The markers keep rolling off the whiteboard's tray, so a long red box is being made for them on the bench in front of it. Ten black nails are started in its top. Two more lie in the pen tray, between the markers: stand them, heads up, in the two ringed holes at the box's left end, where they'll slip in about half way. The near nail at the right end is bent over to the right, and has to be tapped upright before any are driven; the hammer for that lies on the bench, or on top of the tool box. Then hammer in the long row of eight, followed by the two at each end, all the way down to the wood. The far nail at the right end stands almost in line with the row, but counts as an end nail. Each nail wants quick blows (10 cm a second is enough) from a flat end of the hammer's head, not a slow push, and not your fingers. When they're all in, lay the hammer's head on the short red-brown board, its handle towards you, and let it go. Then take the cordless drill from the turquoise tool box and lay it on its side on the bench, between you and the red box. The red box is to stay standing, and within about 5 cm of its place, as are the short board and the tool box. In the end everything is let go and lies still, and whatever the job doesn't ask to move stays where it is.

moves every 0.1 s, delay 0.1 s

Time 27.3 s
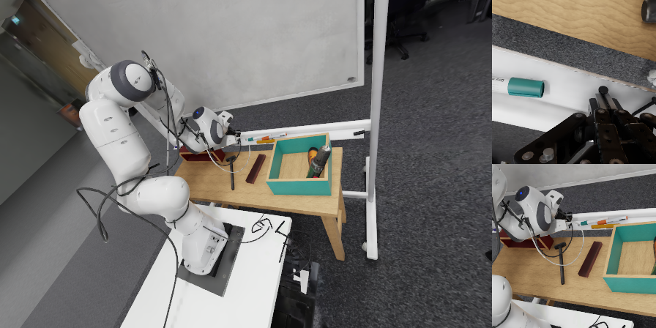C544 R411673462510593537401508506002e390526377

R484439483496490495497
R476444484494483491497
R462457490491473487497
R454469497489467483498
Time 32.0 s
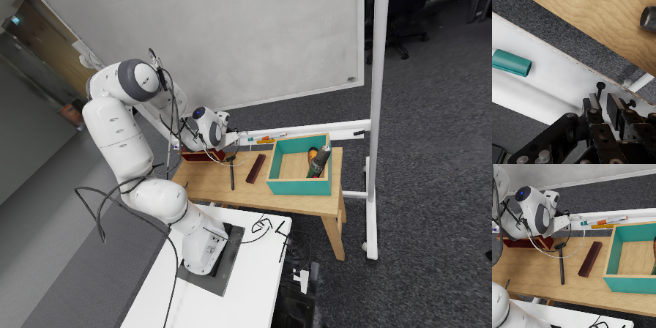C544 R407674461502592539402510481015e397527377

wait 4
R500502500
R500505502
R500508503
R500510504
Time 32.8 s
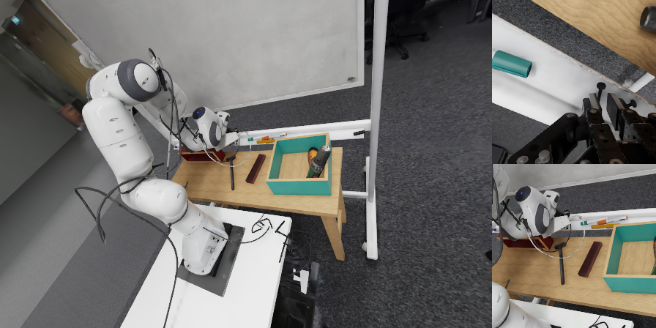C544 R407674461503592539402511481015e397528377

R500509504
R500508503
R500506502
R500505502
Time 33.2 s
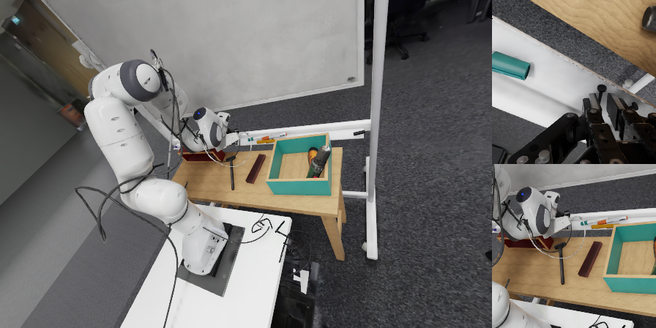C544 R407675462502592539402510481015e397529379

R500504502
R500504502
R500503502
R500503501
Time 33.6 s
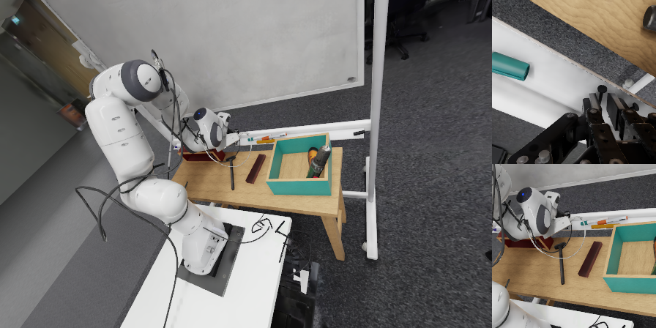C544 R407676462502592539402510481015e397529379

hold
hold
hold
R500499500500500500485
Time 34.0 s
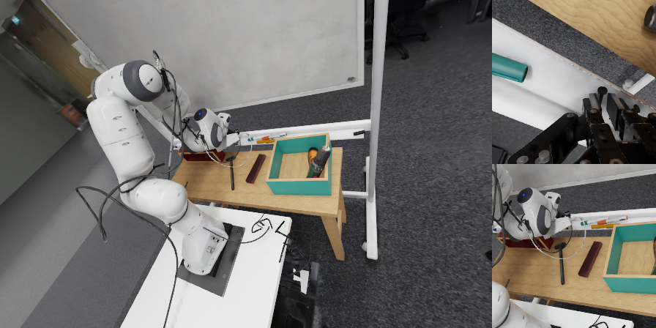C544 R407677462502592539402510481015e397530380

R500499500500500500485
R500499499500500500488
hold
hold
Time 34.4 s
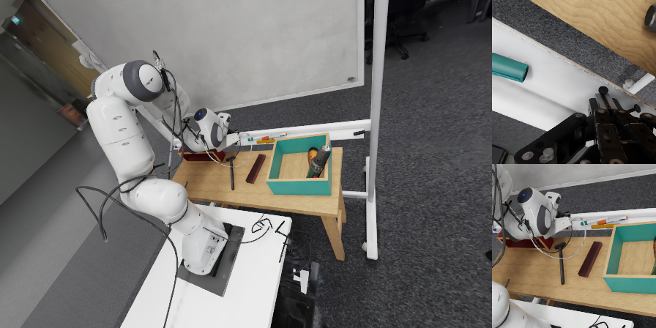C544 R407676463502592539402510482003e397528378

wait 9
R500485497
R500471494
R499455490
R499445485
R490443485495496496497
R481446486493493492497
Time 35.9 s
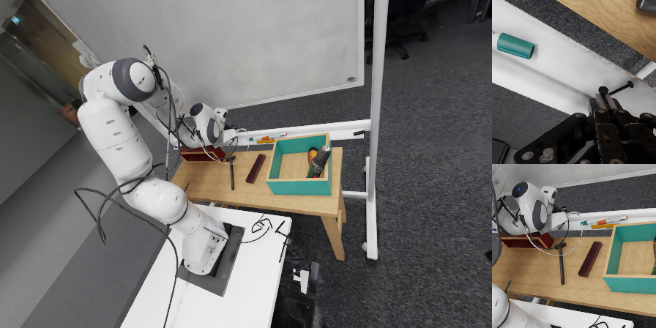C544 R406664463502591540402510481003e395523371

R461455493489487486497
R463469495490490488497
R453473502488487484497
R450477509486484480497
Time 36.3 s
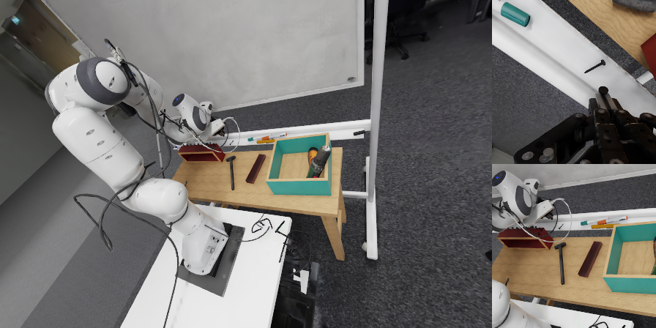C544 R393653462507594533408519466003e386517361

R444477516485480476497
R444478519486478474497
R446480519488477473497
R454486516490475473497
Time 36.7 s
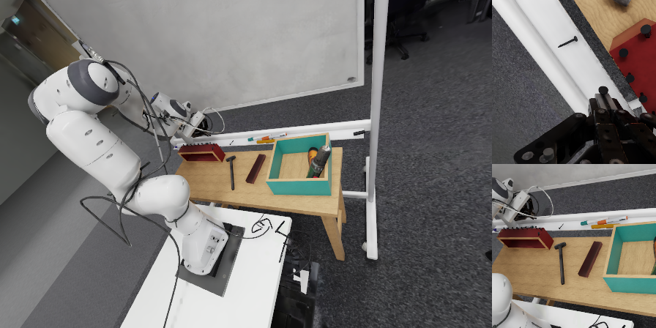C544 R373647464522595522426531441003e379516360

R459492515492474473497
R465498513493473473497
R468501512494472473497
R469501512494471472497
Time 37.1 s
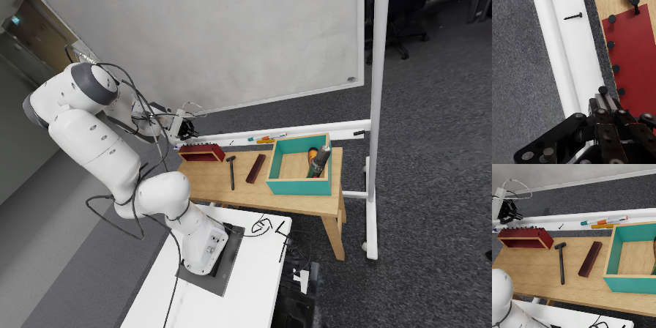C544 R359645465539589525456541421003e373518362

R469500512494470472497
R468499512495470473497
R467498513495469473497
R466497513495469473497
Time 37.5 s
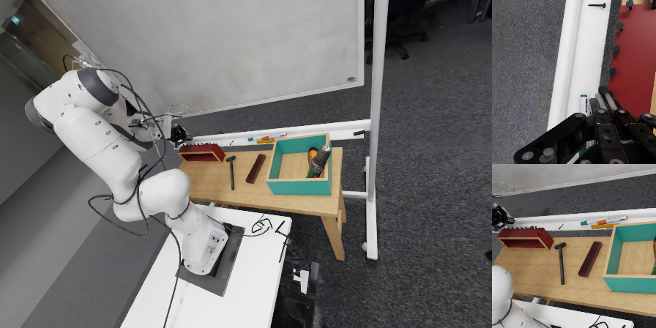C544 R347646464550579534494542410003e368520366

R465496514496469473497
R464496514496469473497
R464496514497469473497
R463496514497470473497
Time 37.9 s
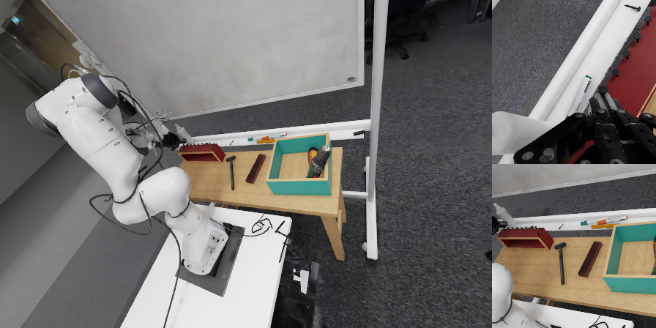C544 R335646464555569548534533412003e362523368

R462496514497470473497
R461495514497469474497
R460495514497469474497
R464497517498472476497
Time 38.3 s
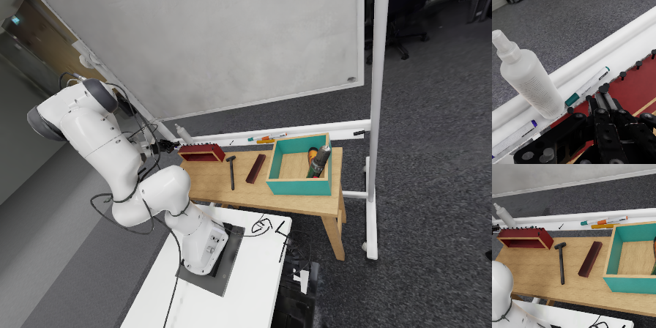C544 R323646464552558562568516428003e357526370

R467500519499476479497
R475507525500483484497
R482514530501488489497
R489518534502494493497
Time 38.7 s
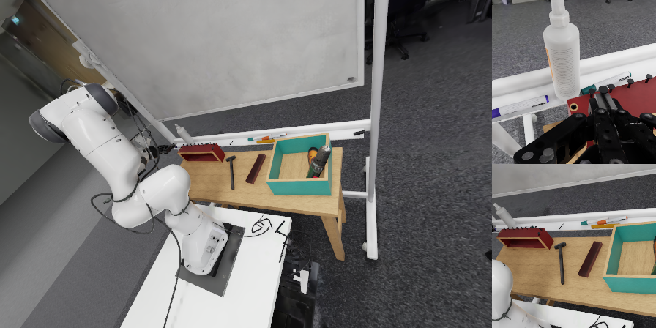C544 R315648467547553571583501444003e353529373

R493521535503497496497
R496514530503499497497
R497507524503499498497
R497500519504500498497
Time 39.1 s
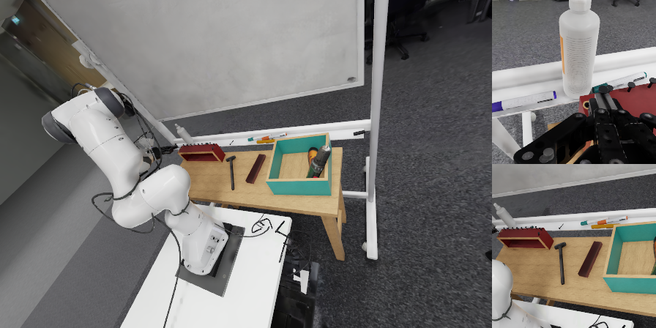C544 R314654471547552571584498446003e351533377

R497496516504499498497
R498494514504499498497
R499494513504499498497
R499496511503500499497
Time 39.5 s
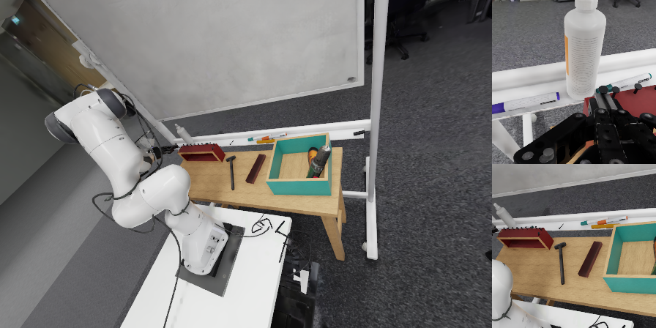C544 R313654474547551572585498447003e351535379

R500499507
R500500504
hold
hold
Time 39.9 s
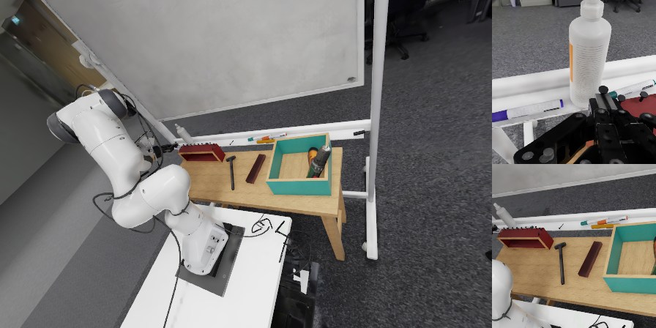C544 R313654476547549573584498446003e350536379

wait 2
R500501498
R501502498
R502505498
R502507498
R502509498
R501511498
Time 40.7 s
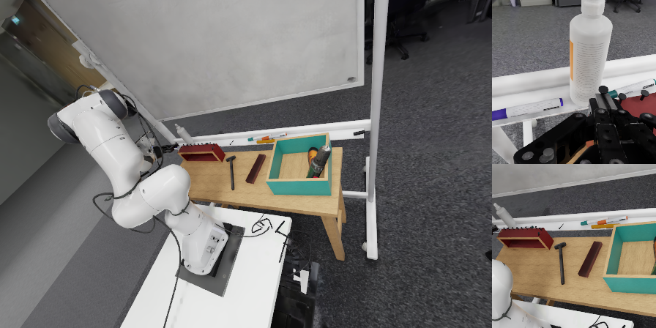C544 R313655475547549573585498447003e350536380

R501512499
R501512500
R500509501
R500505501
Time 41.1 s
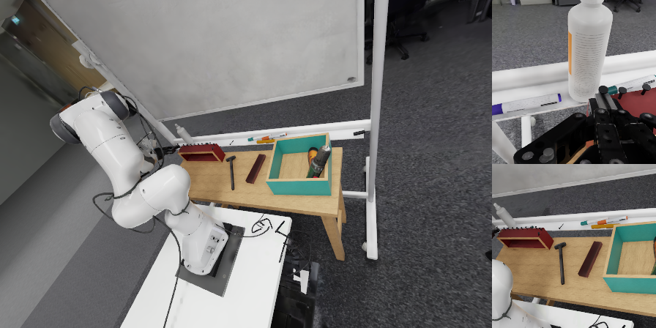C544 R314658475547549573585497447003e349537381

R500503500
hold
hold
hold
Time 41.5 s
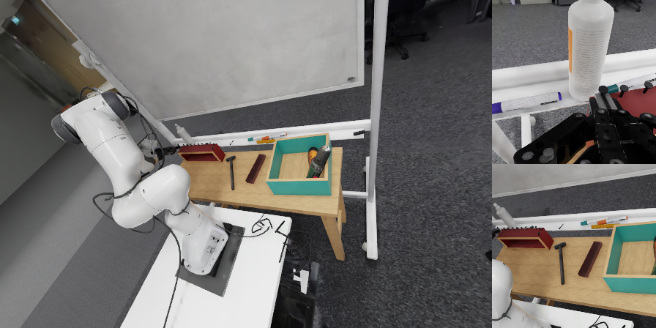C544 R314658475547549573585498447003e349538381

R500501500501501501516
R500501500501500501516
R500500500501500500514
hold
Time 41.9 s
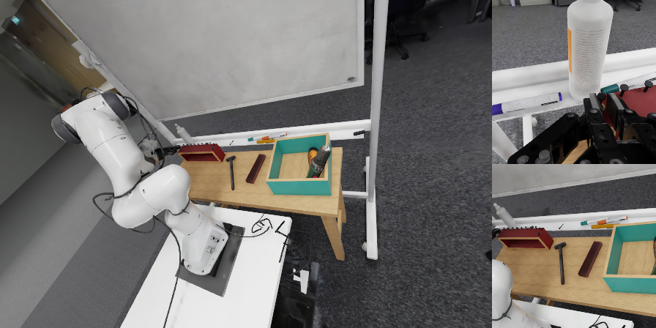C544 R314659475547549573584499446019e349538381

hold
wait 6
R494489490
R488479481
R490471473501504503500
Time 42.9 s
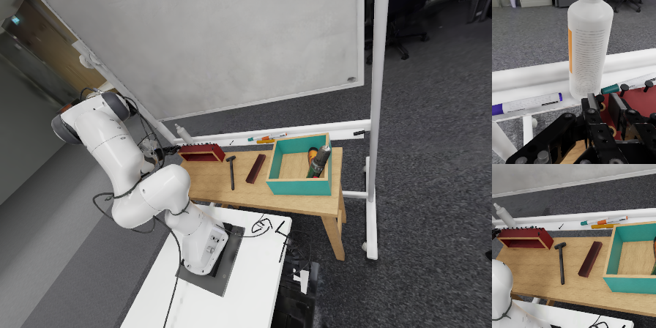C544 R312658475547548574585499447019e349537380

R496465467501509507500
R517469469503519515500
R536475474504527521500
R550481478506532525500
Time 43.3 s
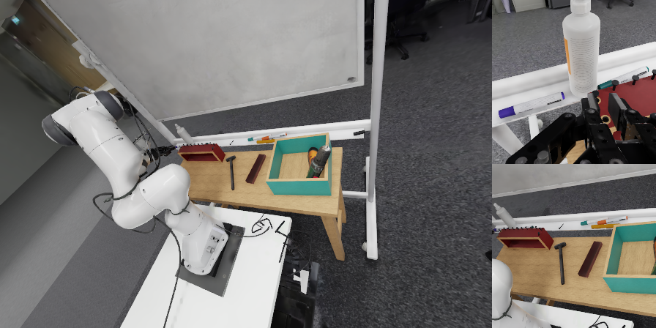C544 R312650468551551569576511436019e350533376

R557486481506535527500
R557489482506536529500
R554490482507535530500
R552490482507535531500
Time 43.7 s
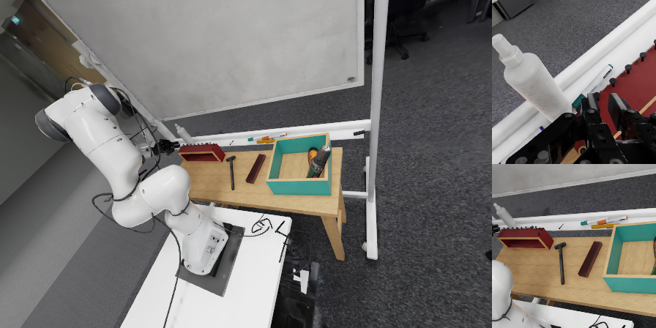C544 R328647466560560553542533416019e356528373

R551490481508535531500
R550490480508535531500
R549490481509535530500
R547491481509535530500
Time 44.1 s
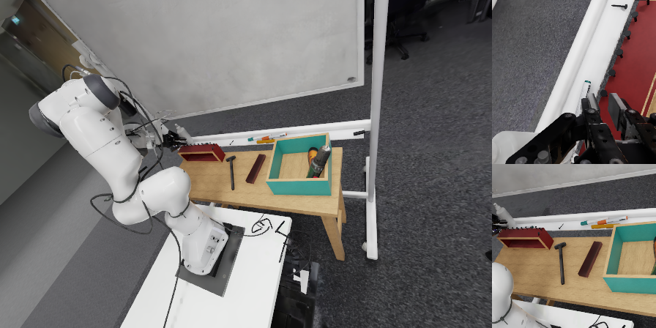C544 R343646464557573538498547412019e364522368

R546493482510536529500
R544495483511536529500
R543497484512537528500
R542499486512537527500
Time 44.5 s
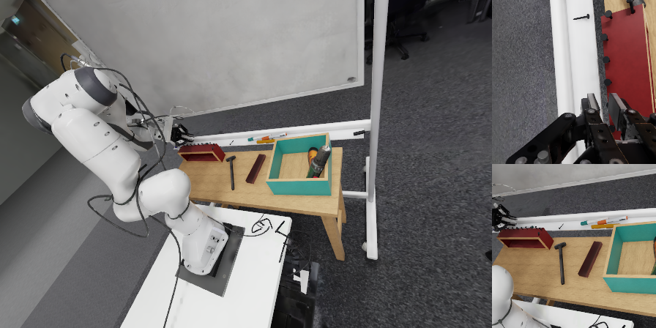C544 R357645462548584526454549426019e371518363

R541500487513538526500
R540502489513538525500
R539503491513538525500
R538505492513538524500
